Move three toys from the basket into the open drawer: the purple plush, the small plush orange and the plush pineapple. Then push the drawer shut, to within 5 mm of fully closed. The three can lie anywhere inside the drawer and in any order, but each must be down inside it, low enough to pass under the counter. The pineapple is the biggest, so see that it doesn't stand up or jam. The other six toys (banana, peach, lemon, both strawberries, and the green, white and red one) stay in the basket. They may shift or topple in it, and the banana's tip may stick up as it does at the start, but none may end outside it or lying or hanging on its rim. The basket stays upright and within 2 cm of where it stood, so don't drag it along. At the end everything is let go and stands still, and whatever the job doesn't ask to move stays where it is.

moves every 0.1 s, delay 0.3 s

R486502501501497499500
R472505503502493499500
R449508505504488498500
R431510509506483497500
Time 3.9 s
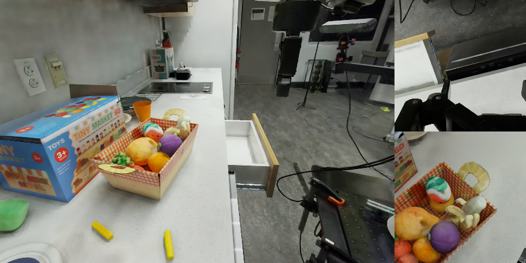C527 R545531352501600497465497407088e654447310

R417512511508480495488
R409514513508479494488
R405515513508479494490
R403515514507478494500
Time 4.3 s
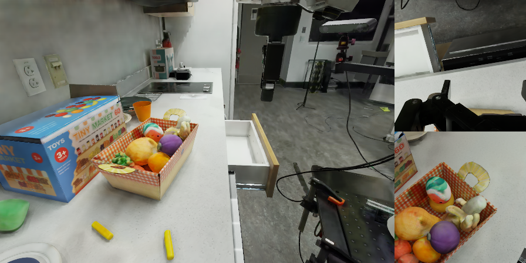C527 R531533352501600502477502403086e642444314

R403515515507479494500
R403515515507479495500
R409522516507479495500
R416528516507479495500
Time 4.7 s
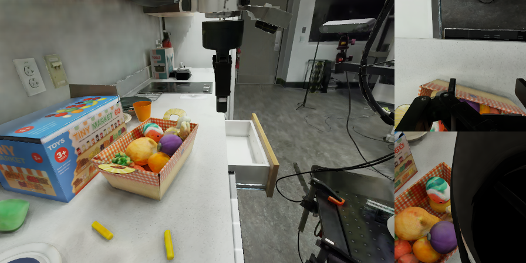C527 R507538354505599511497511401076e618444322

R439531515505485496500
R459531513503491497500
R476520510501495499500
R485507508501497500500
